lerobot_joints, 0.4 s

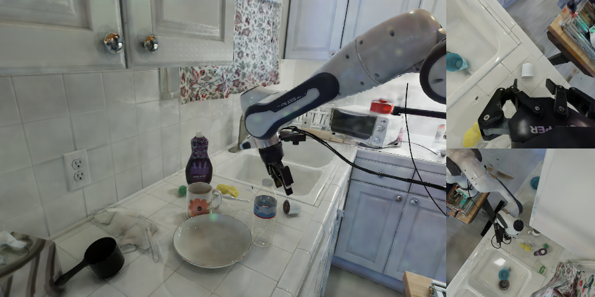R joints -5 28 -18 -96 -5 105 -60, 528 -252 90, -37 -9 -93, -62 76 17, 74. Camera 384 535 509, 40 -85 -34, -90 -44 3
{"j1.pos": -4.8, "j2.pos": 28.0, "j3.pos": -18.3, "j4.pos": -96.1, "j5.pos": -5.0, "j6.pos": 104.6, "j7.pos": -60.4, "grip.pos": 84}

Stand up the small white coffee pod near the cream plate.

{"j1.pos": -5.5, "j2.pos": 30.0, "j3.pos": -18.3, "j4.pos": -101.3, "j5.pos": -4.4, "j6.pos": 112.0, "j7.pos": -60.0, "grip.pos": 83}
